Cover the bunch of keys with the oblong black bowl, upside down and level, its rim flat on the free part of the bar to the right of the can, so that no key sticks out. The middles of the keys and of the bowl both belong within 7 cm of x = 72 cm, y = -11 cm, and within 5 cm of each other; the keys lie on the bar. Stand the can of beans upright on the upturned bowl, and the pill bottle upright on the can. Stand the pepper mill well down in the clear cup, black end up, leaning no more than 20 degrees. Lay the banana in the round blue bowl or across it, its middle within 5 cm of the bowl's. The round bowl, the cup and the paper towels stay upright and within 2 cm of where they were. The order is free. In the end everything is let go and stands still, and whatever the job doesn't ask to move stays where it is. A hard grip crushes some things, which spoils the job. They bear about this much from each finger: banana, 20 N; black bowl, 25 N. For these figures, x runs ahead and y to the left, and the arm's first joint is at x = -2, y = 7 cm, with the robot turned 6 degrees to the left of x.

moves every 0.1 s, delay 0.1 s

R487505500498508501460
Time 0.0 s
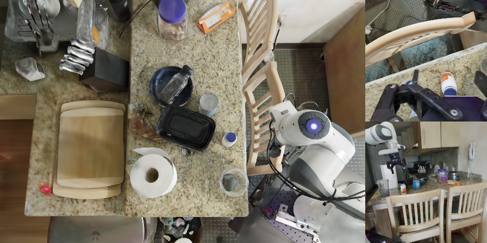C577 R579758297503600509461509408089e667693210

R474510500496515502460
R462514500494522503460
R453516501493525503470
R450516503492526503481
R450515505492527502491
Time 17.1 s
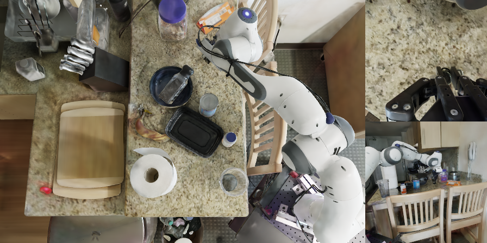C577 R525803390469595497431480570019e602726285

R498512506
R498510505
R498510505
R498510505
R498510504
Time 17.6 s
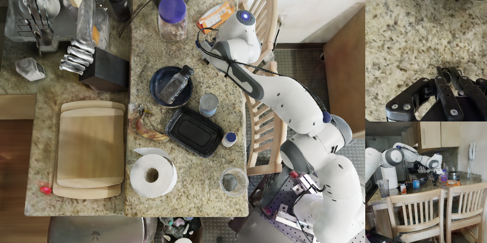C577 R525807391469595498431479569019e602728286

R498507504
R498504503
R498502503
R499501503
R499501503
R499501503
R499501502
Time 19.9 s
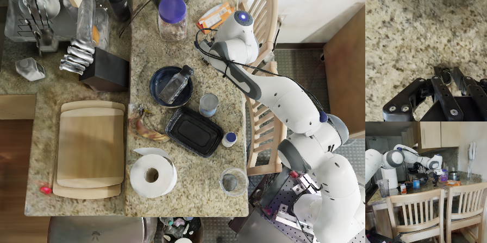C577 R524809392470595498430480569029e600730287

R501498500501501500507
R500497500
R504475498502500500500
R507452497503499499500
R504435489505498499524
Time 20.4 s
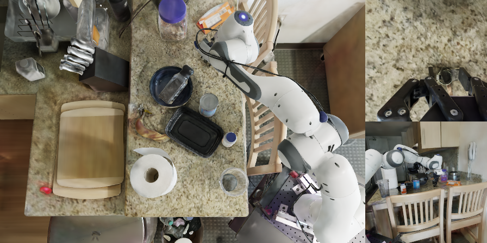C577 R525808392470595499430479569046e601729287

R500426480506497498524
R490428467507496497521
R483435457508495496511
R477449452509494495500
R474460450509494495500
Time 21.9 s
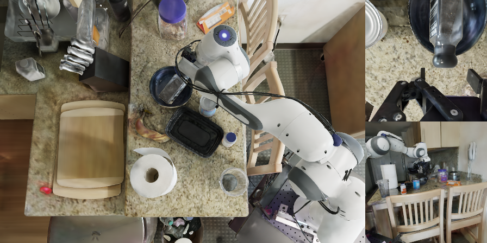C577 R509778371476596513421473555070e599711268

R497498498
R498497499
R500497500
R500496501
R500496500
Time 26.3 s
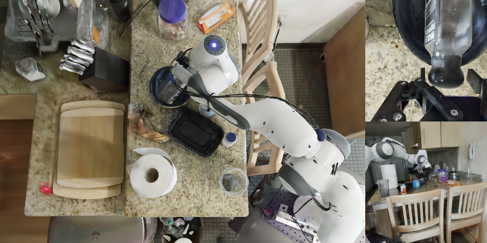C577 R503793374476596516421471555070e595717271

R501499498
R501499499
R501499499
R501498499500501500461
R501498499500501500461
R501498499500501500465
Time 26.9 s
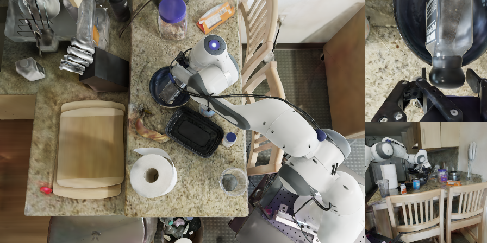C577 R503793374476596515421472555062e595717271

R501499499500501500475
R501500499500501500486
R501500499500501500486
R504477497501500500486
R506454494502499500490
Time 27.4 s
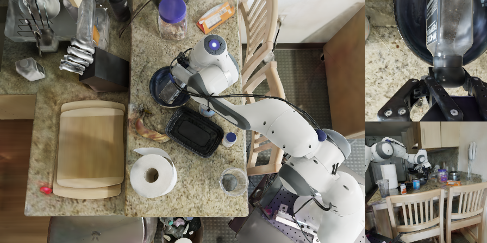C577 R503792374476596515421472555045e595716270

R508436488505497501490
R509426483508495500490
R509431474513491500490
R508442465516487499490
R507453457519485499490
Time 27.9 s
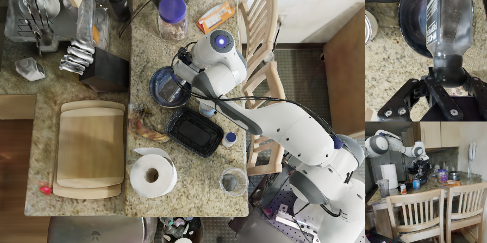C577 R504770369473594520419466548045e600708264

R506460454522483499490
R507462452523483499490
R508462450524482499490
R508461450525482498490
R508460450525483498490
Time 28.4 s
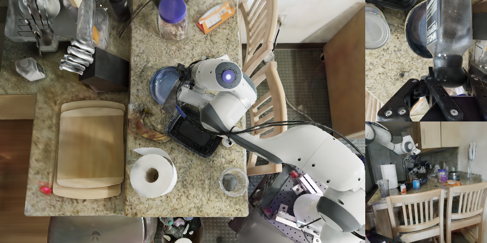C577 R503754353470588538411460522045e612695249

R507459450525484498490
R504458449524485498490
R502457449524485498490
R501456449524486497490
R502458449524487497490
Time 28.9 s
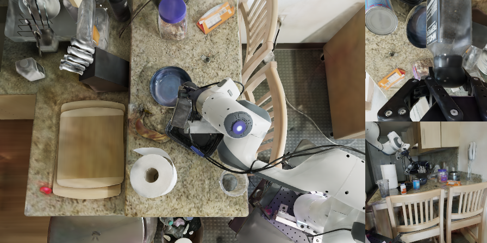C577 R504739336467576555407465493045e627689237

R503459449524488496490
R507465451521489497490
R510470453519490497490
R512478463515493497490
R516482464513495497490
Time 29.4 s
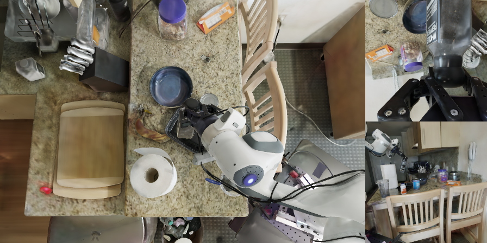C577 R505727318463563568407476472045e639687228

R518483462513495497490
R516485466511495498490
R519486463511496498490
R522488461510496499490
R522489462510496499490
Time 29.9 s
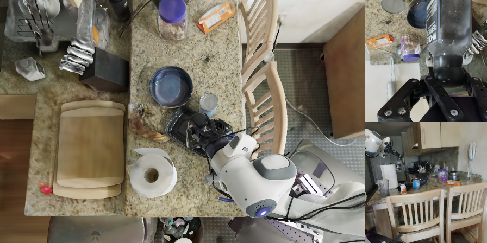C577 R511723305462556574408485464045e649688221

R525491461509497499490
R528493461509497499490
R529494460508497500490
R530495459508497500490
R531496459508497500490
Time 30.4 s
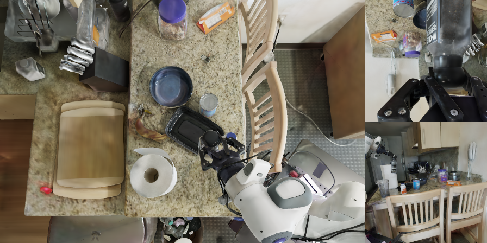C577 R520723291461551577409491460045e661691215

R532496459508498500490
R524495469506498501490
R524495469505498501490
R524496467505498501490
R525497464505498501490
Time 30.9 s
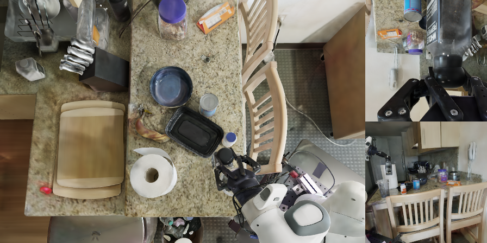C577 R531725279461547579409496458045e674697209

R520496468504497501490
R519495470504497501490
R516494474503498501490
R514494476503498501490
R511494478502498501490
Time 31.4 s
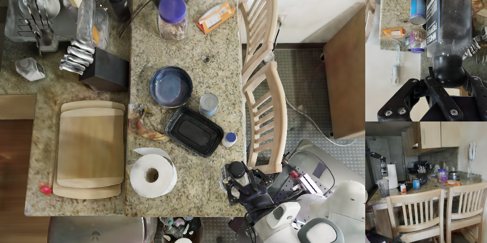C577 R539726269461544581409499458045e683702207

R508494481502497501490
R505493483502497501490
R504493485502497500490
R503492485502497500490
R502492485502497500490
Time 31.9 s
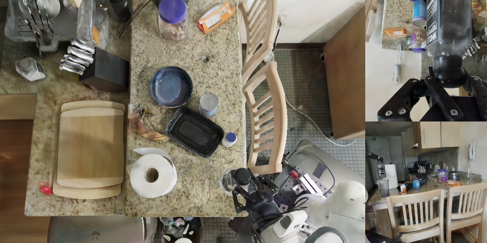C577 R543727264461543582409499457045e688706206

R502492485502497500490
R501492487502497500490
R499491489
R498491491
R497491492
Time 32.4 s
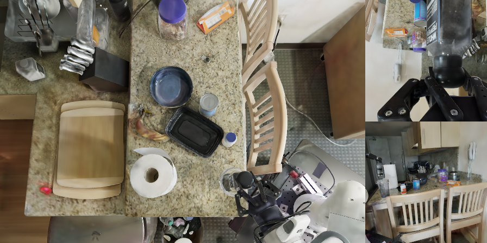C577 R544728262461542582410500457045e690707206

R496491493
R496491492
R496491493
R496492495
R496493497
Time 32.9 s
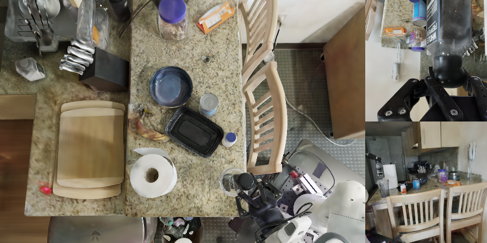C577 R544727261460541582410500456045e691708206

R496495499
R497498500
R497500501
R498501501
R498501501
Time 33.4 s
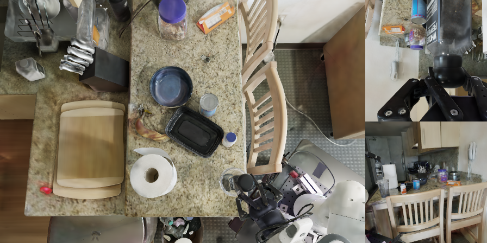C577 R544725260459541582411500455045e691708207

R498501501
R498501501
hold
hold
hold
hold
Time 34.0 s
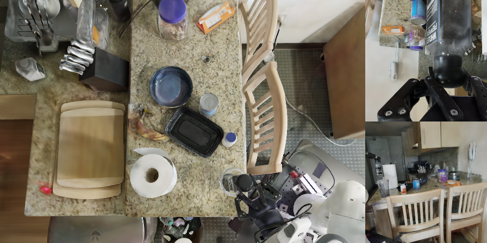C577 R543725260459541581411501455045e690707207

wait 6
R500511502
R499522503
R499536504
R499548503
R499543502
R500544501
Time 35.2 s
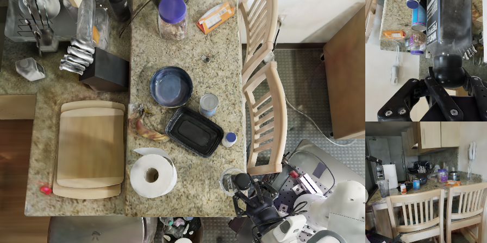C577 R543734261460543581410501456045e689707206

R500544501
R500539501502499502490
R500539501
R500536501
R500533501
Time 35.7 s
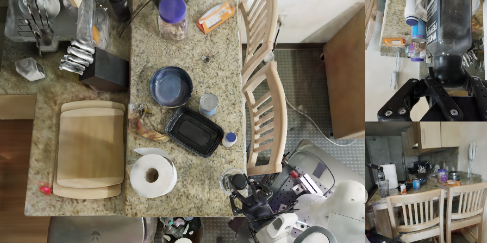C577 R543748261461543581410501456045e688706204

R500527500
R500523500
R500519500e497497503
R500517500e498497504
R500516500
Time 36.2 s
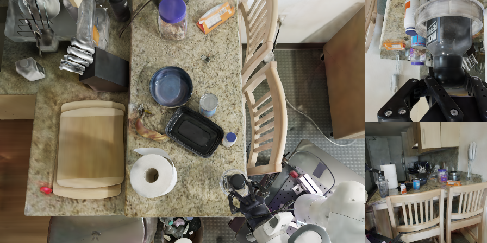C577 R543756261461543581410501456045e686706202

R500516498
R500515498
R500515497
R500513498
R500510498
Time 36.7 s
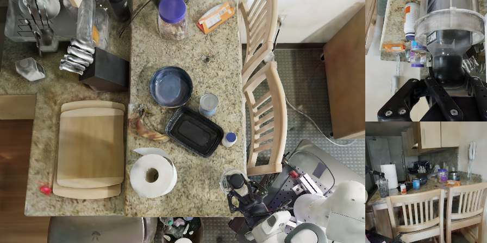C577 R543761262461543581410501456045e685704203

R500507498
R500505499
R500505499
R501504499
R502504499
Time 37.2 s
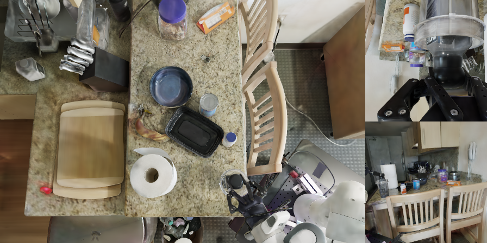C577 R543762261460542581410501456045e684704203

R502503499
R502503499
R502502499
R502501500
hold
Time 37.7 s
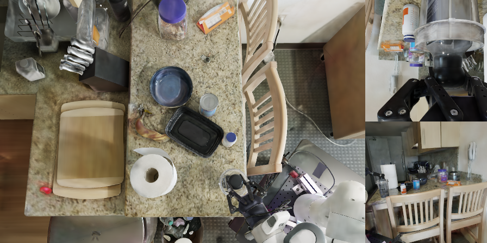C577 R543763261459541581411500455045e684704203

hold
hold
hold
hold
R500500499500500500524
R500500500500500500524
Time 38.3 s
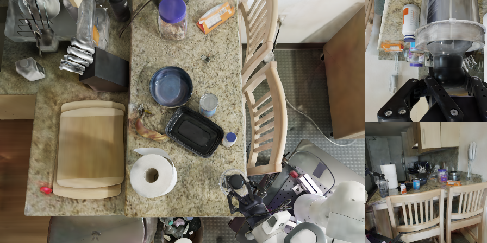C577 R543763261459541581411500455045e685705203

R500500500500501500524
R500499500500501500515
R500499500500501500505
hold
R501479498499500499500
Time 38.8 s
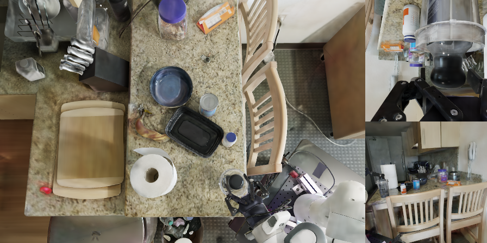C577 R543763261459541581411500455070e685705203

R502459496e515505516
R498453504494499496460e511500521
R493455513491498493460
R487473527486497489460
R481488538484497487470
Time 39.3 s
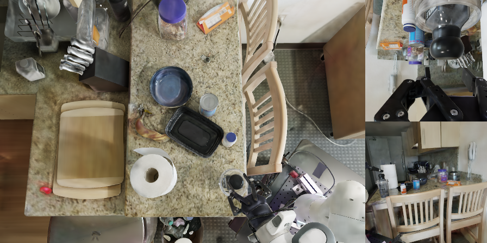C577 R543751262458545579411499454051e688705207

R479499535485497487480
R473506536484495487490
R468509537483494487500
R469508535484494488500
R469507539484493488500
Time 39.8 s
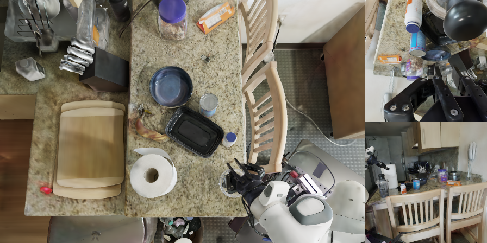C577 R539750275463564567413501451025e681699215

R468508541483493489500
R471507536485493491500
R473509539484492492500
R476512542483491492500
R480510535486492494500
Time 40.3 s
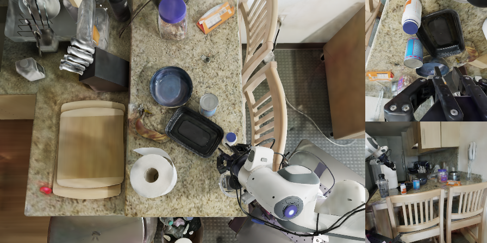C577 R533753288467580549417499445025e670693225

R483512538486491495500
R486516540484489496500
R488512532488491498500
R492515536487491500500
R496519537486490501500
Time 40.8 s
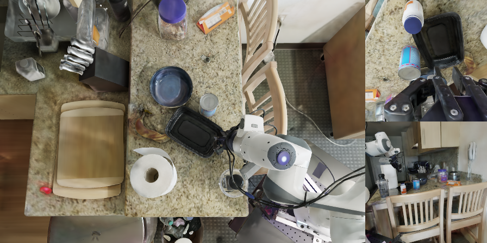C577 R531759299467590528422491437025e663690235

R496515529489491501500
R501518533489490503500
R504521533488489504500
R503518529490491504500
R508521532489491506500
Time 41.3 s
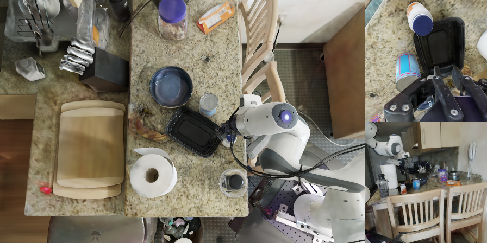C577 R533767307462592507431477431025e660691242

R511523532488490507500
R510520529490490507500e487501516
R512524530489490507500e483501518
R513526529488489507500
R509520526491491505500
